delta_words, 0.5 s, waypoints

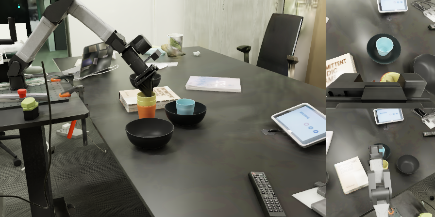R -56 449 1316, 64 76 -11, -10 -5 -99, 36. Camera 556, 0 36 93, 100 0 0

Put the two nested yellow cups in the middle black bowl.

R right 0 close 36
